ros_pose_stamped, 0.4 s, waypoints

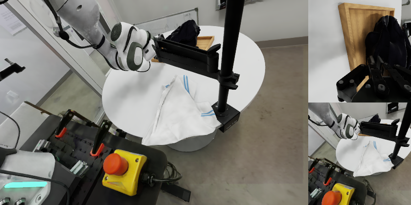R 740 -106 65, 68 -18 -71, 68 -22 70, 9. Camera 132 -423 451, 47 47 -74, 37 -87 -32
pose: {position: {x: 0.7398, y: -0.1056, z: 0.0653}, orientation: {x: 0.743, y: 0.551, z: 0.235, w: 0.297}}
gripper: {position: 0.0093}

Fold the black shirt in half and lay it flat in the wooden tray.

pose: {position: {x: 0.7311, y: -0.1102, z: 0.0689}, orientation: {x: 0.751, y: 0.553, z: 0.214, w: 0.291}}
gripper: {position: 0.0002}
